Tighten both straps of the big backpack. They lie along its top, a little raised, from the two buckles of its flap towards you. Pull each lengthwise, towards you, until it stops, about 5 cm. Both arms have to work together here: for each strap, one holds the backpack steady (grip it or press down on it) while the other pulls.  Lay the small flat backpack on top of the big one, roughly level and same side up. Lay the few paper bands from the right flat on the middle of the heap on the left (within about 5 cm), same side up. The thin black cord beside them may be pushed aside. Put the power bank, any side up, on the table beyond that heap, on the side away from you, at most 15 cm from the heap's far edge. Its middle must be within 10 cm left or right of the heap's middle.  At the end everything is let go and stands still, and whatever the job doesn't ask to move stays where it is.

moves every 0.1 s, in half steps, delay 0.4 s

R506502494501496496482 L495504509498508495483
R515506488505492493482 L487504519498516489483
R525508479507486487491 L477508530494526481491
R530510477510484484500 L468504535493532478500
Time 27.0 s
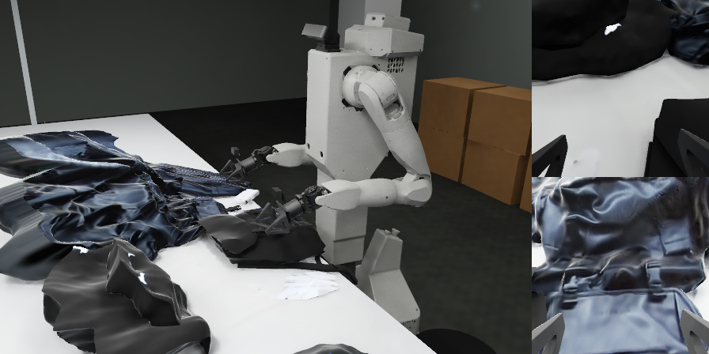C521 R452693751412536469466498594089e604682798 L495693630413537467464501593089e642683689

R535510472513480481500 L464504542490540475500
R537510469514478479500 L464506540489542473500
R536510470513480481500 L462510542489544471500
R534508472513480481500 L460510541489544471500
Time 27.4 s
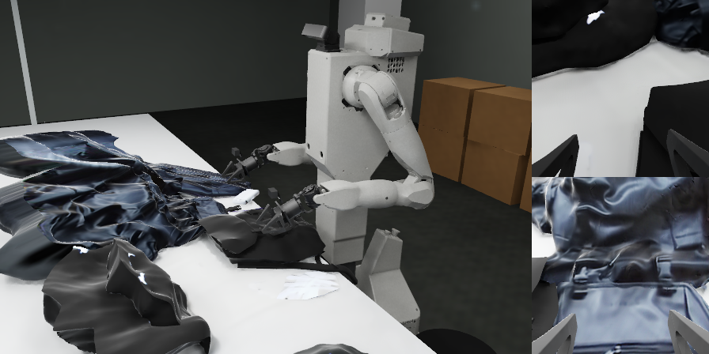C521 R456694747418544464459498591071e603682802 L492696636414547480480505598071e641683679

R535508468511478481500 L459508538487544470500
R535508468513478481500 L459506536487544470500e415478351
R541514464513482481500 L460506535485544469500e406454328
R549520458511484481500 L463512531485546469500e374372230
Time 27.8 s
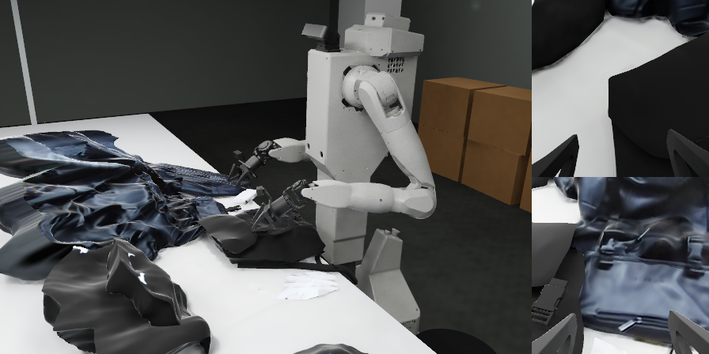C521 R465697740432560458446497584071e599682809 L486700646422563502510510599071e634683657

R531516479509490486500e344452674 L473510522488534474500e384362248
R536526483513496488500e360458641 L477524522485542465500e351334247
R556540469514498484500e382466604 L472530518481552457500e313312252
R572552460512502485500e427480561 L476544513479556452500e297308277
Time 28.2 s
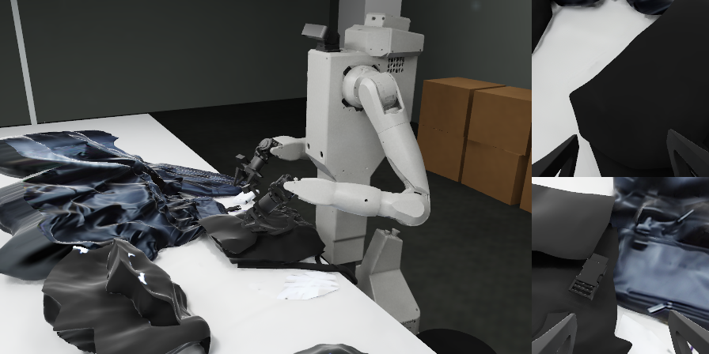C521 R474700731445569453436501576071e590681818 L479701655433573516534511593071e622679634

R566554464510508491500e473492522 L482558508477562445500e284304297
R543540475505510498500 L489570496476562443500e289308318
R527530478500510500500 L495578483475564440500e292310334
R517518487498508499500e501502498 L499576468473558444500e305316351
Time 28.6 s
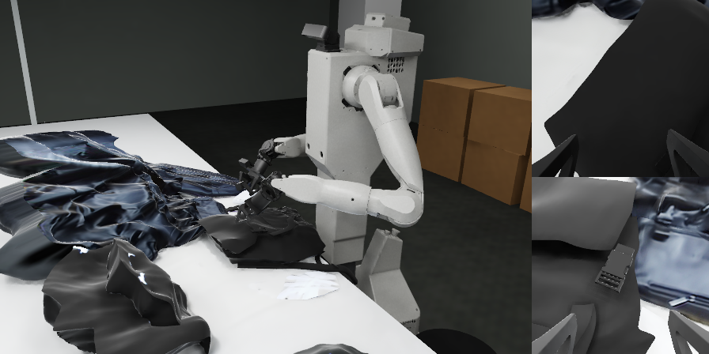C521 R479702727448573456436500576071e579678830 L476701662439576523546510588071e612672618

R515516493499506497500e486496510 L502574458473554446500e319322365
R506512500 L504566446475546451500e343336382
R487502508 L505556438475538457500e365350396
R492500504 L507548432477530462500e388366409
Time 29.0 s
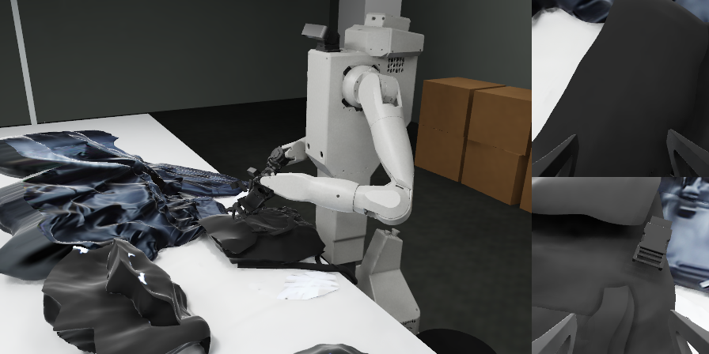C521 R488709721447576462441500581071e577678831 L473704670450581531561507579071e598664607

R497502503 L506538430479524469500e407382422
L503528431482518474500e427400438
R499502504 L501518437486512480500e445418451
R499502502 L498510446488508487500e460438462
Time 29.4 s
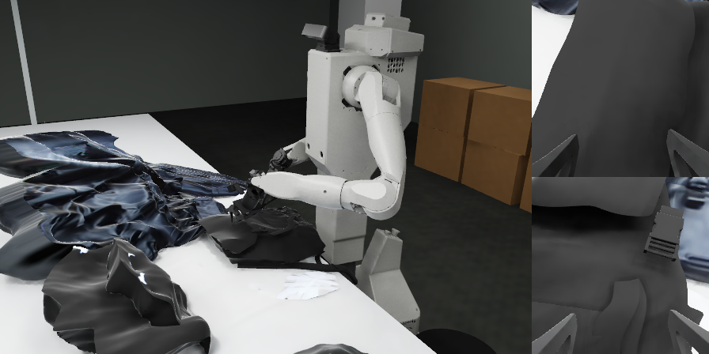C521 R490711720448576462441501581071e576678832 L473709672463587533570503571071e588656600

L493500459492504493500e476458477
L492492476
L494494492
L506502500
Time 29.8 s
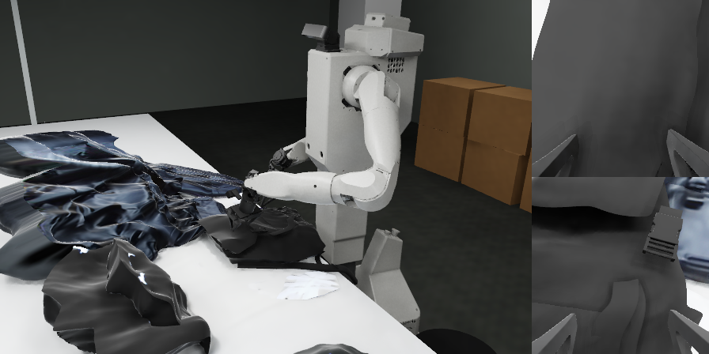C521 R489711720448576462441501581071e576678832 L475713666475592530576500565071e580648595

L506504500
L504502499
L504502499
L504502499
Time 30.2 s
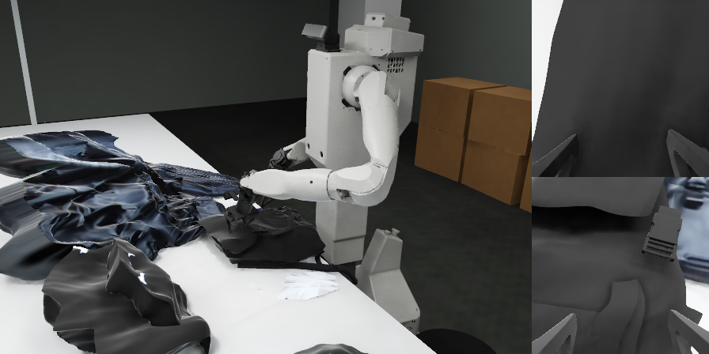C521 R489711720448576462441501581071e576678832 L473712663475593528576501565071e578644592

hold
hold
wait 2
R497512497 L501508498
R496524494 L501518498
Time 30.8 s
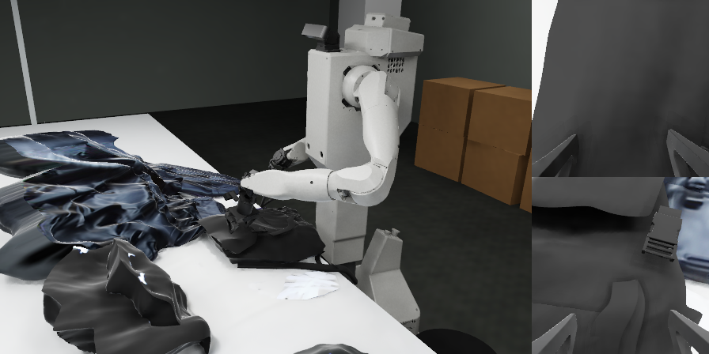C521 R489711720448576462441501581071e576678832 L473712663475593528576500565071e578644592

R494542494500502500500 L504530495
R493550491e473500505 L506542494
R496548492e469498510 L506540496e494496498
R492538499 L508542494e492492497
R488522504 L505536491496502499500
R494516498 L507532492
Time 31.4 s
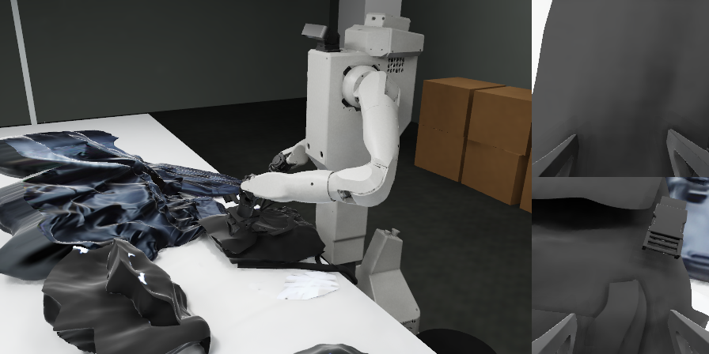C521 R488717720447576462443501582071e575678832 L474715663475592529576500565071e578644592

R499508496 L509530493
R501502496e488500504 L509530493
R499498496e488498504 L509530493
R499498497 L509530493
